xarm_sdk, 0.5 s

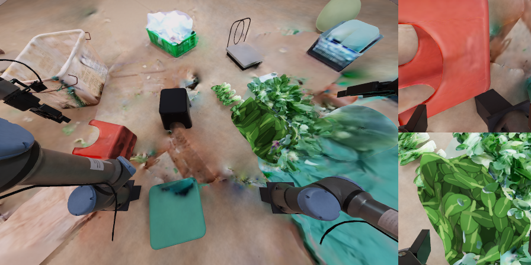R 376 -552 615, 50 -1 -86, -1 -100 1, 87. L 346 687 444, -19 -34 -92, -16 -92 37, 88. Camera 74 0 938, 41 1 -91, 1 -100 -1
right.set_servo_cartesian([375.9, -552.0, 615.3, 179.6, -30.2, -0.4])
right.set_gripper_position(844)
left.set_servo_cartesian([345.8, 687.4, 444.1, 158.4, 6.8, -12.5])
left.set_gripper_position(850)

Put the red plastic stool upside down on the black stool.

right.set_gripper_position(850)
left.set_servo_cartesian([356.6, 771.5, 373.5, 123.9, 5.1, -13.4])
